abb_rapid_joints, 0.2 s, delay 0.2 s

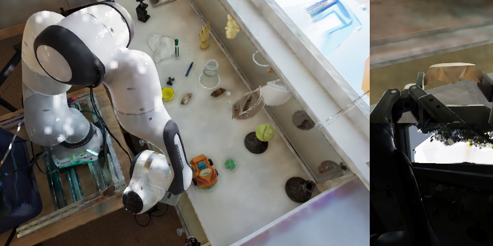R joints -6 30 -45 -148 93 130 -128, 278 -269 -88, 44 24 -86, 0 96 27, 74. Camera 236 -462 877, 17 37 -91, 91 -42 0
MoveAbsJ [-5.9,30.5,-44.9,-147.6,92.6,130.1,-128.2], vmax, fine, tool0;
g_MoveTo 73.8;

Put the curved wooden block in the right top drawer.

MoveAbsJ [-7.4,34.9,-43.7,-144.6,94.1,129.1,-129.6], vmax, fine, tool0;
g_MoveTo 86.3;
